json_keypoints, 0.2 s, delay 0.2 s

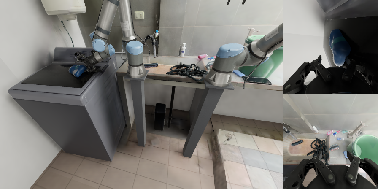R 369 -347 509, 46 1 -89, 2 -100 0, 88. L -79 751 158, -33 86 -39, 22 -32 -92, 87. Camera -786 19 540, 75 23 -62, 26 -97 -4
{"right": {"points": [312.9, -348.3, 615.7, 367.6, -293.5, 509.4, 369.5, -401.0, 509.3]}, "left": {"points": [-39.3, 647.8, 204.1, -66.6, 733.9, 108.6, -90.7, 768.8, 207.3]}}

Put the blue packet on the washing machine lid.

{"left": {"points": [-30.5, 625.4, 211.8, -57.8, 711.1, 116.0, -81.8, 746.4, 214.4]}}
